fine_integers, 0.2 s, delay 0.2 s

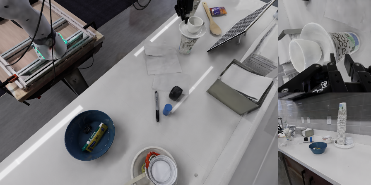R 524 478 129, 64 -37 -67, -58 33 -74, 22. Camera 773 -127 605, -30 34 -89, 74 67 0
52403,47826,12914,-12756,22092,-9837,2151

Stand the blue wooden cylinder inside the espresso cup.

52261,47821,13487,-12748,22097,-9786,2064
